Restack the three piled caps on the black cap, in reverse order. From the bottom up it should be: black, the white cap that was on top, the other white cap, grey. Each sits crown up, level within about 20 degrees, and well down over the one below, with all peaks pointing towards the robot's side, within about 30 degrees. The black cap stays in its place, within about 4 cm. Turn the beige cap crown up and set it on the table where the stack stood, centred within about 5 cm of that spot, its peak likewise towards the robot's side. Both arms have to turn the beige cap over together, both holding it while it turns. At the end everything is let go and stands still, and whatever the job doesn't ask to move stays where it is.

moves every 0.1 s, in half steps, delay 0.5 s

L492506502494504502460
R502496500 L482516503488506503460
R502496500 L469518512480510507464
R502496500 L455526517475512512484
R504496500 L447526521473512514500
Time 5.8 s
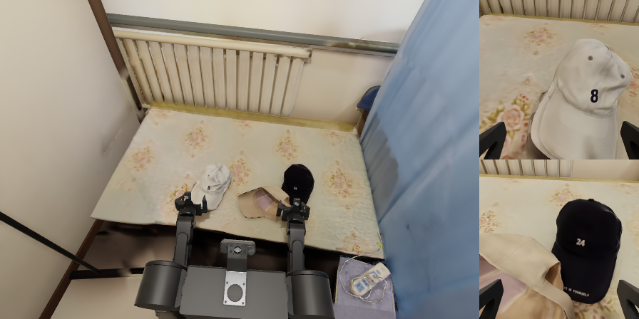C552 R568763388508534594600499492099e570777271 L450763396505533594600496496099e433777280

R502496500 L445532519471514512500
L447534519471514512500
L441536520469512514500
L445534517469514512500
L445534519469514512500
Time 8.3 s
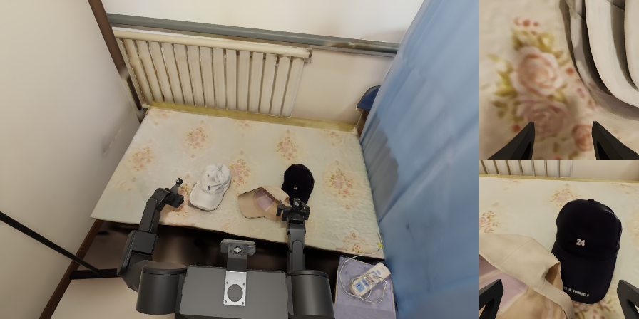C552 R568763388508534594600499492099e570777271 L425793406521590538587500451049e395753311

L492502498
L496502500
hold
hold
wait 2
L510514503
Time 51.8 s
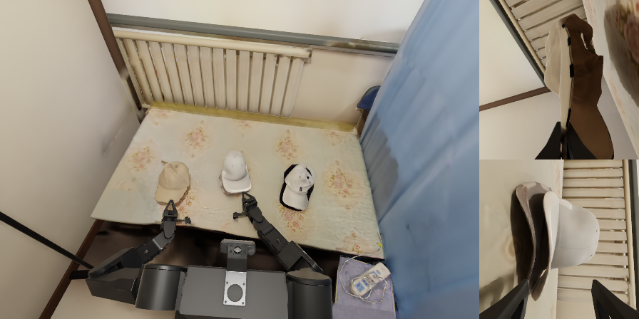C552 R511789412458509590497400508055e581765313 L418780398496488599463593510004e380740303

hold
hold
hold
R493502512
R486506527
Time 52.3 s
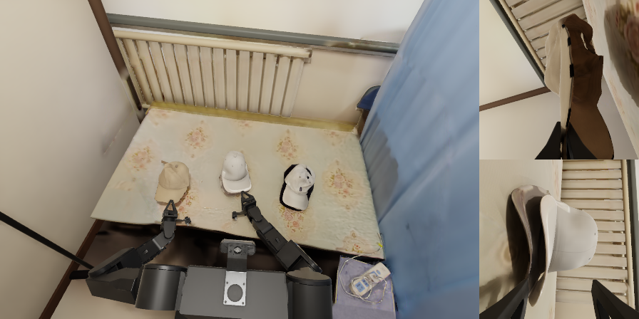C552 R510789413457508590497400508055e580765314 L418780398496488599463593510004e380740303

R480504535
R482504535
R490502531
R492500529
R492494527
R490490527
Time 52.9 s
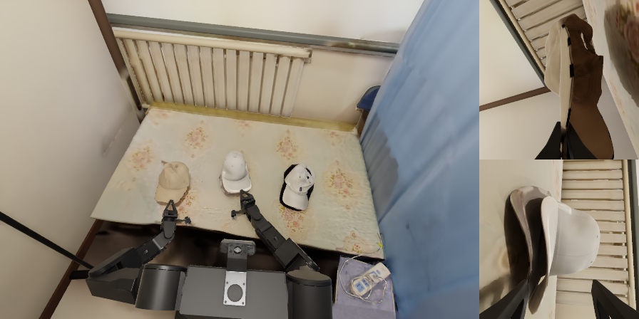C552 R507789417457508590497400507055e577764317 L418780398496488599463593510004e380740303

R495492516500500502460
R500496506500500502460
R504494502502500502460
R504490502506502504479
R506484502510502505495
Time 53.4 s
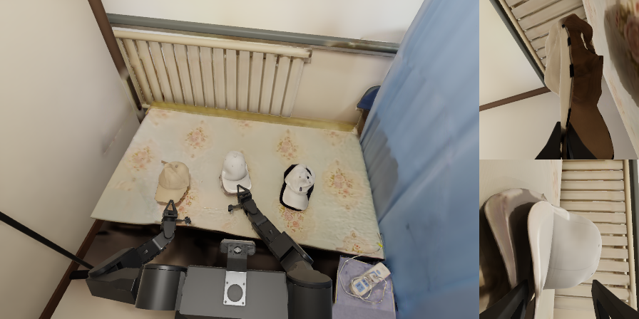C552 R504788423457508590496400507055e572762322 L418780398496488599463593510004e380740303

R504486500510500507495
R504474500510502507500
R504458500512502507496
R500430498515500509496
R500404496517500509496
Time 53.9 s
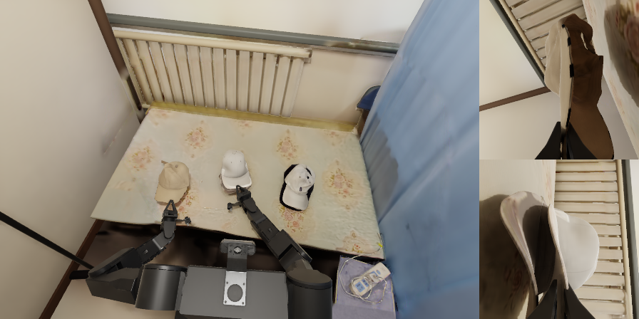C552 R503785424456502590498400502005e571762324 L418780398496488599463593510004e380740303

R502394496514500507496
R512396499510500505496
R514416501508500504496
R512430501508500506496
R508462500504500504496
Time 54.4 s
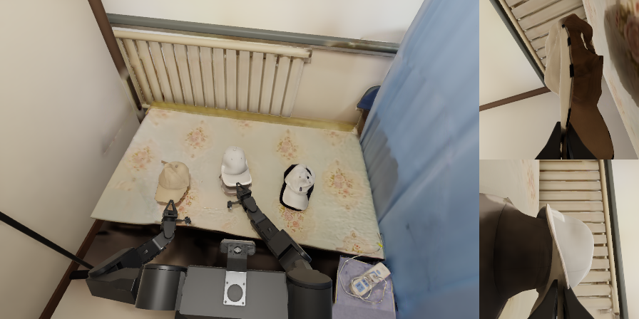C552 R502777425456494590503400495004e571762324 L418780398496488599463593510004e380740303

R512480499
R514488501
R514486501
R514486501
R514486501
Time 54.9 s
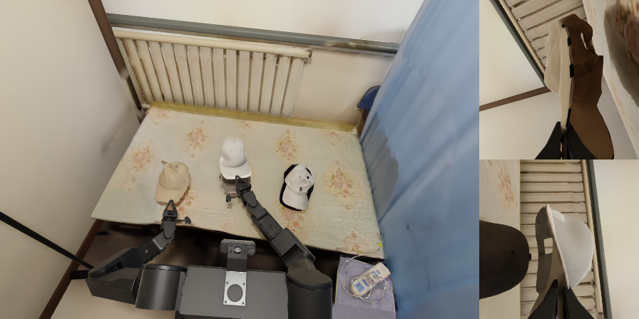C552 R501761424456488589505401490004e575760325 L418780398496488599463593510004e380740303

R510490501
R504494502
R500496500
R500496500
hold
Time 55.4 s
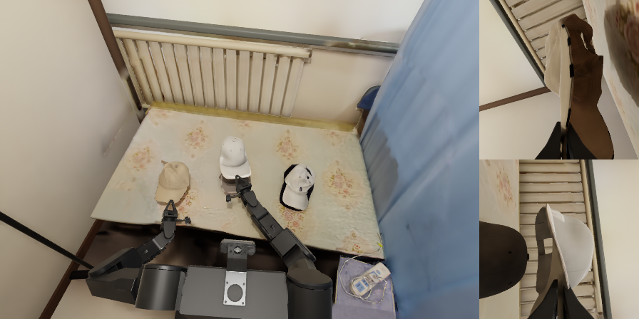C552 R502761424456488589505401490004e575760325 L418780398496488599463593510004e380740303

hold
hold
hold
hold
R522500495500504500496
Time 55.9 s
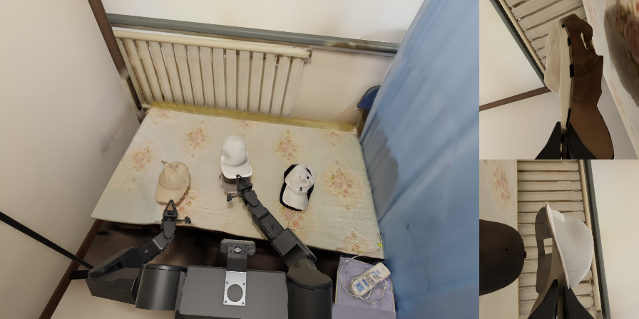C552 R503760424456488589506401489004e576760324 L418780398496488599463593510004e380740303

R539498488500508500496
R563500478500512500496
R566506470498514500496
R558510468498512500496
R556502471500512500496
R560498472500514500496
R568498470500514500496
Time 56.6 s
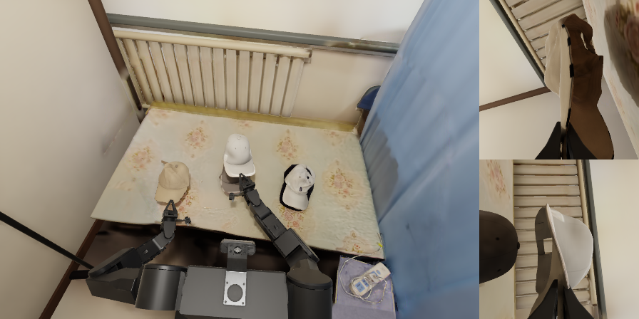C552 R510757424462486591505401487004e580760322 L418780398496488599463593510004e380740303

R570504468500514500496
R568504468500514500496
R566504468498514500496
R568500468498514500496
R570500470500514500496
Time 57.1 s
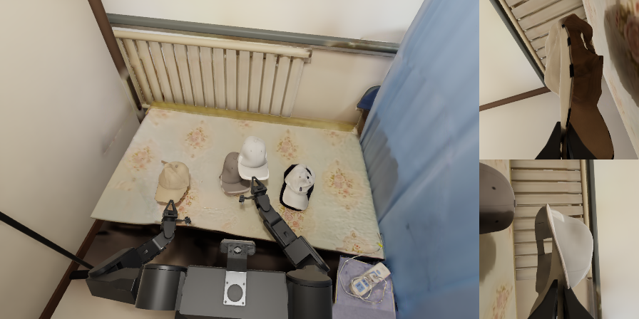C552 R527756418474486596503401487004e589761313 L418780398496488599463593510004e380740303

R570502470500514500496
R568504470498516500496
R568504468498516500496
R568502470498514500496
R570506470498514500496
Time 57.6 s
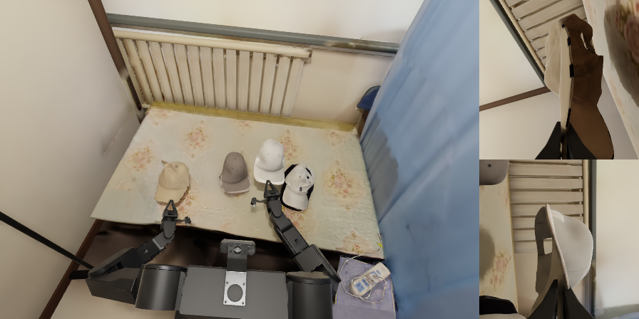C552 R545755412487486598501401486004e598760304 L418780398496488599463593510004e380740303

R572508470500514498496
R564512472498514500496
R555534475496512500496
R543550479498510500496
R529552486494506498496
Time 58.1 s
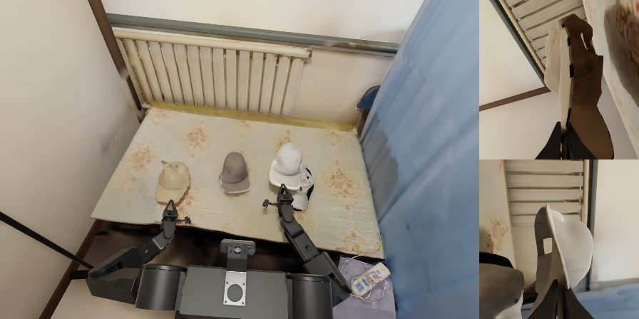C552 R561754407499486599499401486004e605758295 L418780398496488599463593510004e380740303

R520564493492504496496
R508556496496502498496
R506562496494504498496
R500564494492502498496
R494554494492500498496
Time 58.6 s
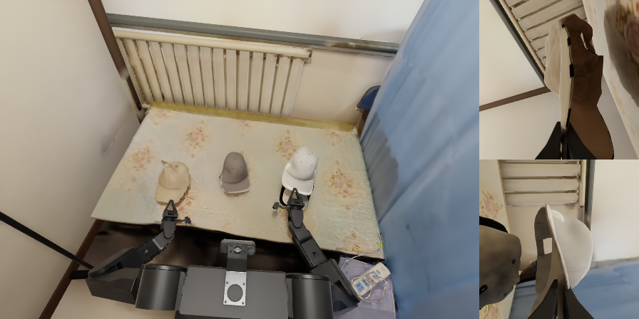C552 R574756402509484598499401484004e609757288 L418780398496488599463593510004e380740303

R494544496494500498496
R492540496
R490542495
R490542495
R490542495494500500496
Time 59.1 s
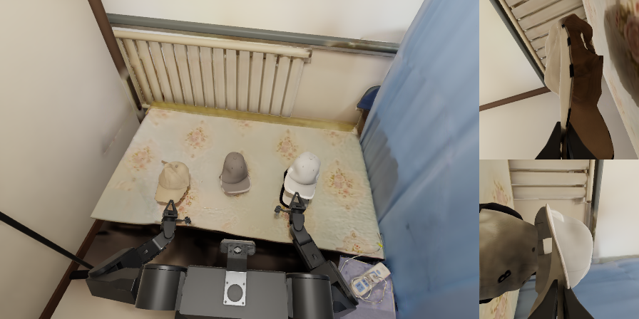C552 R577764401511485598498401485004e607758287 L418780398496488599463593510004e380740303

R490538495494498500496
R488532493
R490528493
R490526493
R490526493
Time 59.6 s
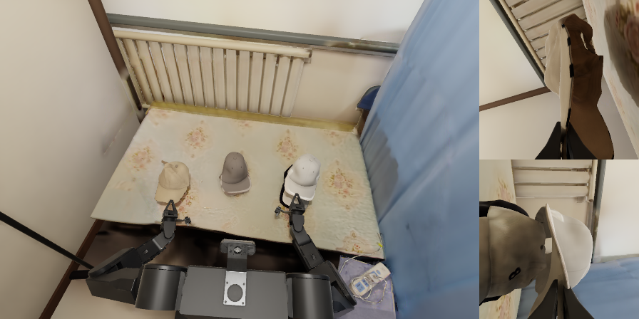C552 R578767402512485598498401485004e606759287 L418780398496488599463593510004e380740303

R490526493
R492522494
R494510498
hold
hold
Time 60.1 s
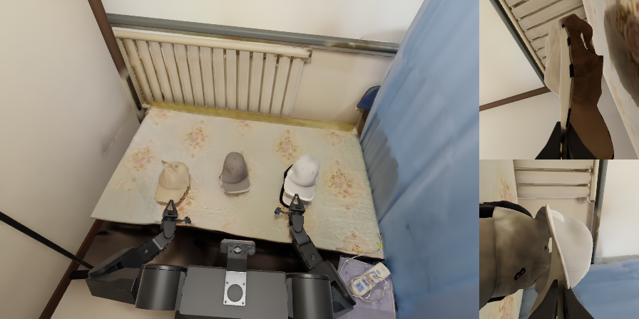C552 R578769402511486598498401486004e606760287 L418780398496488599463593510004e380740303

hold
R496516498498500500496
R494530496496500500496
R494542496494500500496
R496542494494500500496
R498534496
R500520498
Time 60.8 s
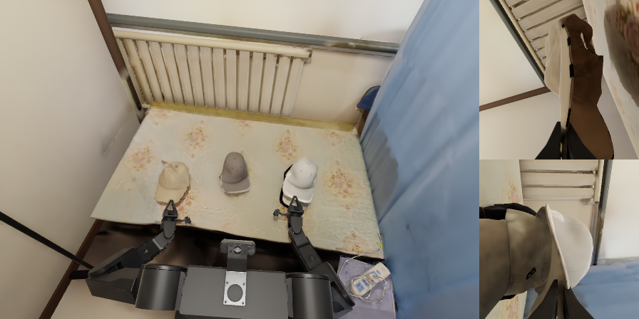C552 R576772401511487599498401488004e604761286 L418780398496488599463593510004e380740303

R500518500
R502518502498500500496
R502520502
R502520504
R502518502
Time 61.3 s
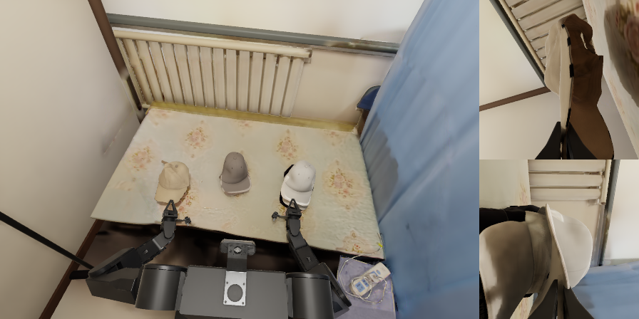C552 R575779400511490599498400490004e602762286 L418780398496488599463593510004e380740303

R502516502496500500540
R502508502498500500540
R502504500498500500540
R502502500498500500523
R500500498500500500510
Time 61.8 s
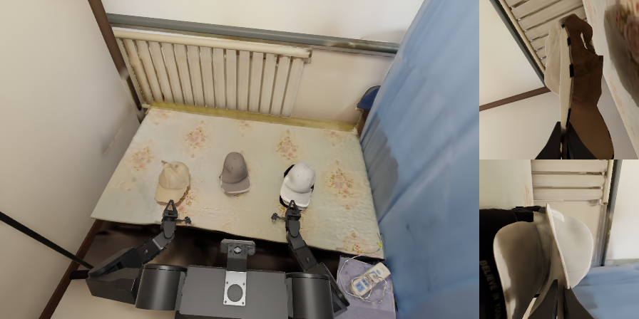C552 R575783400511491599499400491004e601763286 L418780398496488599463593510004e380740303

hold
hold
hold
hold
hold
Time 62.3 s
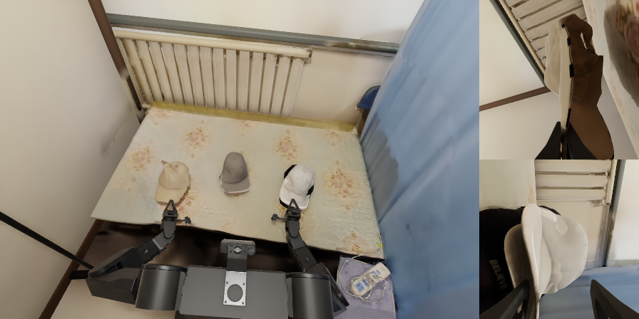C552 R575784400510492599498400492054e600763286 L418780398496488599463593510004e380740303

R501502480
R498504460
R488502439
R488498431498496498500
R462490462494488498500
R438486498492484498500
R425480516496482500500
R425476524498482500500
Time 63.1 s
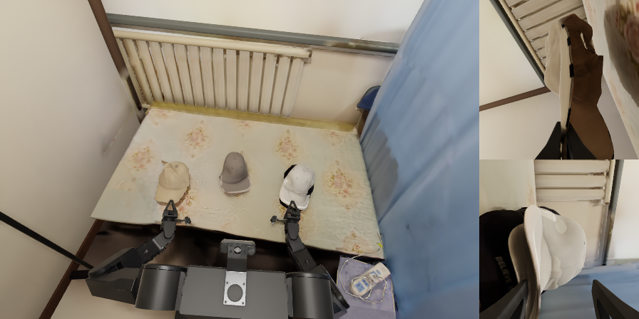C552 R574785396511492599499400492055e601764284 L418780398496488599463593510004e380740303

R421484525494482500500
R415486523494480500500
R441482518498486502500
R445484519498488502500
R435492520494484500500
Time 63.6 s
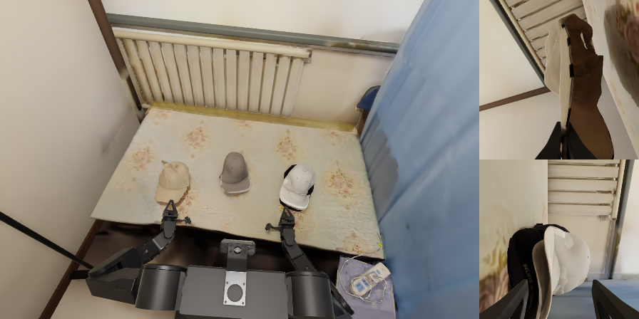C552 R562786391500501600497400500055e602763280 L418780398496488599463593510004e380740303

R417490525492482502500
R441484520496488504500
R443488517496488504500
R437500518494484500500
R421502525492482502500
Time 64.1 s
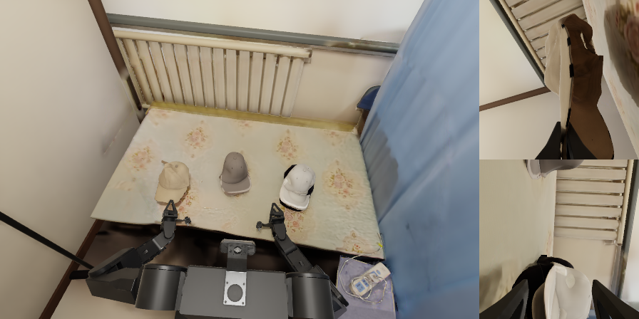C552 R548786395488507599495400506055e599764287 L418780398496488599463593510004e380740303

R447502521494490502500
R453514519494490500500
R447530517492486498500
R433534524490484499500
R451520519492490498500
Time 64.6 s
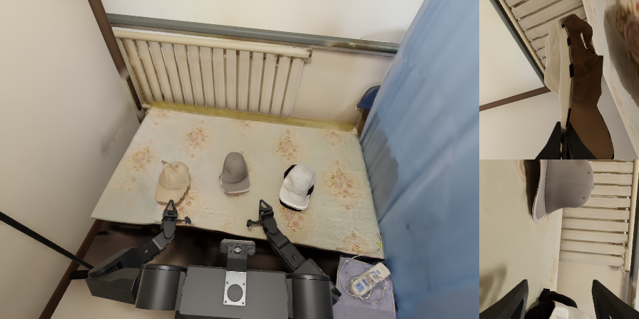C552 R532786399474513596494401512055e594765294 L418780398496488599463593510004e380740303

R465514526494496500500
R472516530496496500500
R468516534496496500500
R472510528496496500500
R483508519
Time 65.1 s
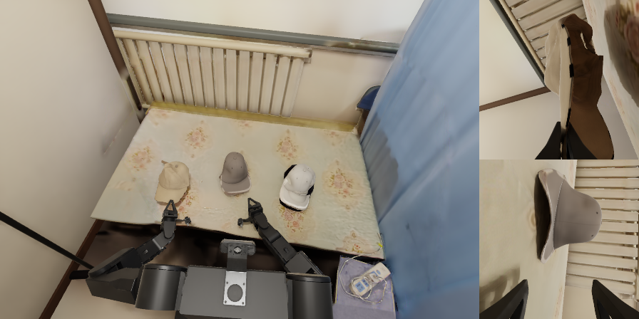C552 R518790403463519591492402517055e588766303 L418780398496488599463593510004e380740303

R491508519
R491506519
R491502521
R491500519
R491500519
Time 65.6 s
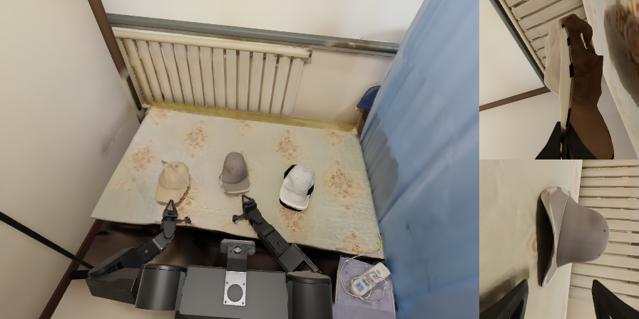C552 R511792408459521589492402520055e582766310 L418780398496488599463593510004e380740303

R491502517
R491500517
R495500510
R496500506
R498500504
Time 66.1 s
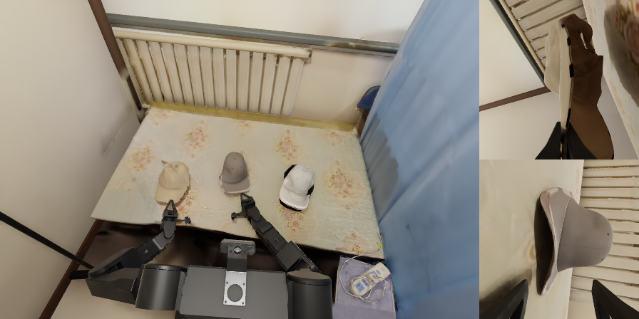C552 R509793412459522589491402520055e579766313 L418780398496488599463593510004e380740303

hold
R498500504
R498500504
hold
hold
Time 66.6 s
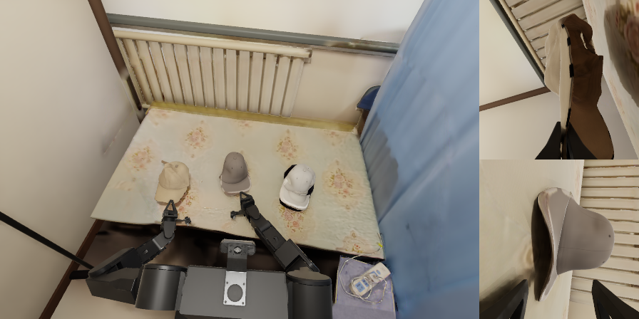C552 R509794414460522589491403520055e578765314 L418780398496488599463593510004e380740303

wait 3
R493500512
R487500525498498498500
R484498533
R486498535
R490504529
R491506523
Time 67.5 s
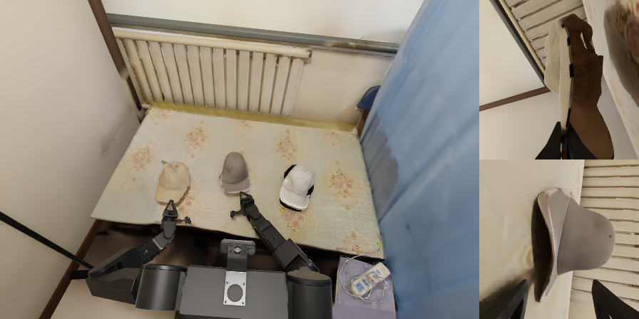C552 R508794414459522589492403521055e577765316 L418780398496488599463593510004e380740303

R493504520
R493502522
R495494516506500504460
R500488506514500507460
R506488500523502509460
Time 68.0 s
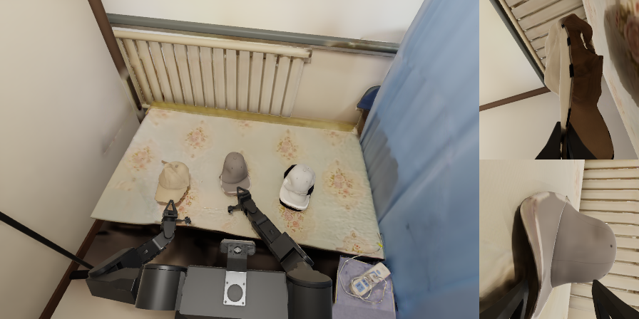C552 R504793422459523588491403521055e572763322 L418780398496488599463593510004e380740303

R506490498527502510478
R502498494519500509495
R506502492510502505500
R508478496512502505500
R504458498514502505496
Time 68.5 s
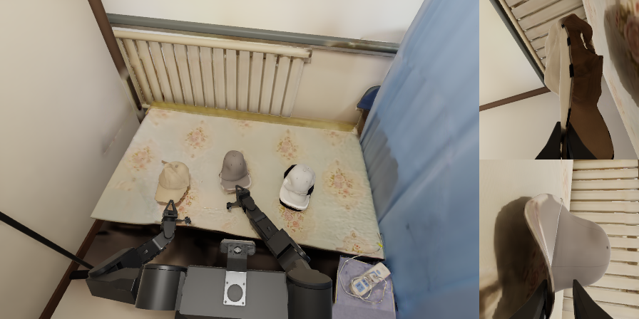C552 R503787426457509590497400508005e569762324 L418780398496488599463593510004e380740303

R502440498512500505496
R500418496512500505496
R504408496512500505496
R512416497512500503496
R516446499508500502496
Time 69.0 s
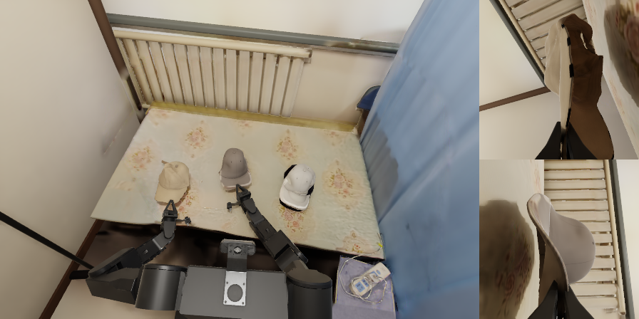C552 R503784425457495590503400496004e568763324 L418780398496488599463593510004e380740303

R512470499
R514484501
R514488501
R514486501
R514488501
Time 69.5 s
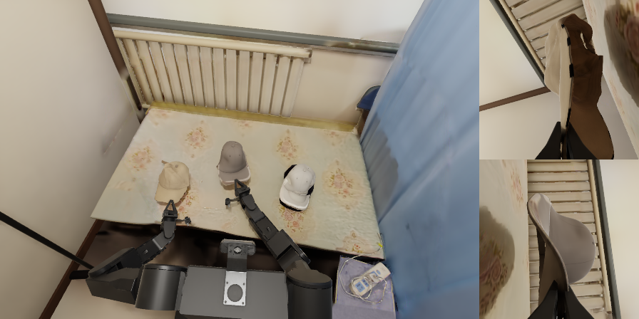C552 R500771425457490589506401491004e570762323 L418780398496488599463593510004e380740303

R512490501
R506494502
R502496500
hold
hold
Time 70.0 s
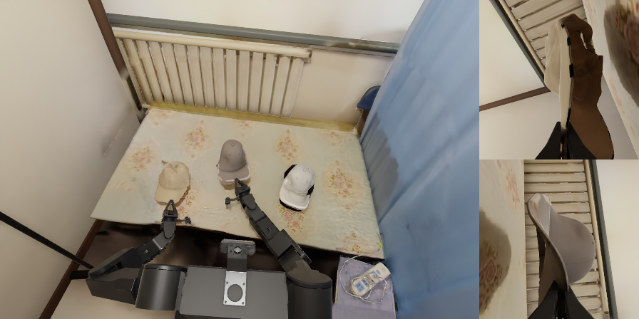C552 R501769424456488589506401490004e571762323 L418780398496488599463593510004e380740303

hold
R520496495500506500496
R539492488500510500496
R559488476502512500496
R564494468500512500496
R558494468498510498496
R556486471500512500496
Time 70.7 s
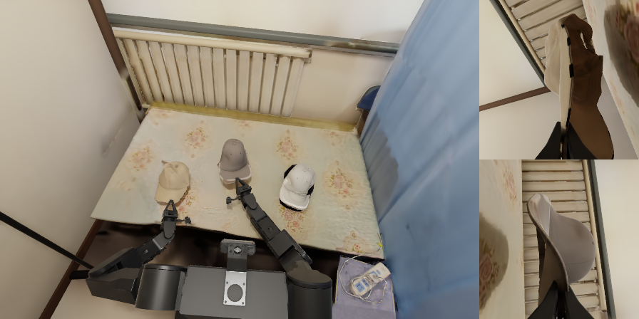C552 R502767425458488590506401489004e572762322 L418780398496488599463593510004e380740303

R560480470502512502496
R564484468500512500496
R541496478500508500496
R541494478500508502496
R549492475498512502496
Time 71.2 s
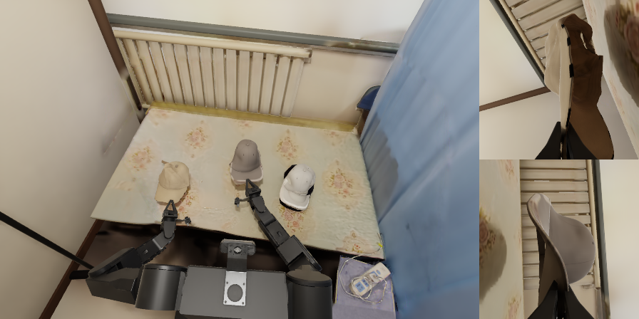C552 R517764421468488594503401489004e581763316 L418780398496488599463593510004e380740303

R566486468498514500496
R547496479498508500496
R541492480500508500496
R549492475500510502496
R564488468500512500496
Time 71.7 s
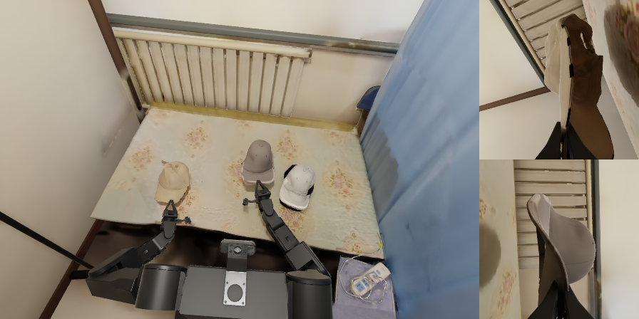C552 R530760416478487597502401487004e589763309 L418780398496488599463593510004e380740303

R549500479498510498496
R541496480498508500496
R549492475498510502496
R566490470500514500496
R549498479498510500496
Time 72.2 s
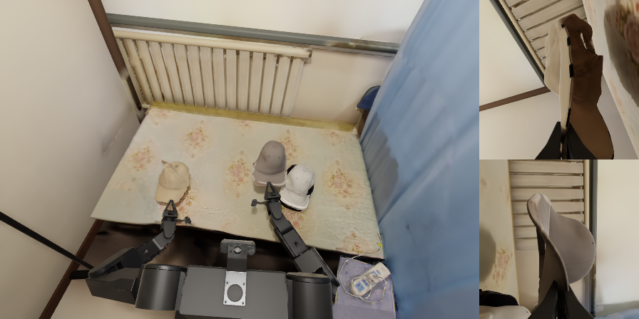C552 R544756411487487598500401487004e596762302 L418780398496488599463593510004e380740303

R541500482498508500496
R549496475498512502496
R570496470498516500496
R566520472498512498496
R553538477498510500496
